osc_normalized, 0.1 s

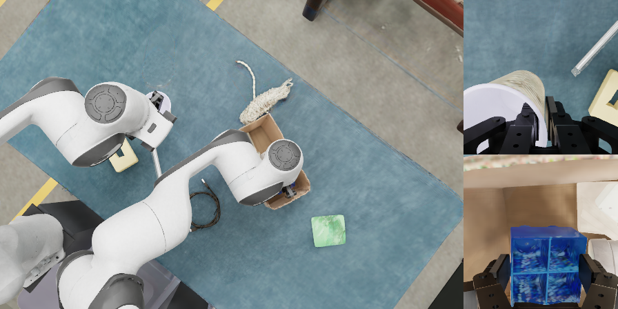R 587 -187 78, -6 -15 -99, 38 91 -16, 58. L 488 165 259, 9 1 -100, -99 -5 -9, 7. Camera 489 -91 1307, 5 4 -100, 64 -77 0

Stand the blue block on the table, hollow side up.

[-0.001, -0.003, -0.001, -0.012, 0.001, -0.002, -0.60, 0.000, 0.000, 0.000, 0.000, 0.000, 0.000, 0.84]
